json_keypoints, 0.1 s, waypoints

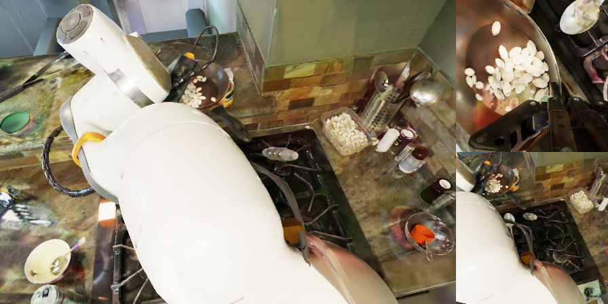R 689 98 304, 35 -30 -89, -68 56 -46, 4. Camera 155 50 814, 58 -10 -81, -18 -98 0
{"arm": {"points": [646.6, 134.3, 410.0, 697.2, 91.6, 309.1, 680.9, 105.1, 298.1]}}

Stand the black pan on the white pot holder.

{"arm": {"points": [699.1, 161.7, 414.6, 750.9, 124.0, 312.7, 736.1, 133.9, 303.5]}}
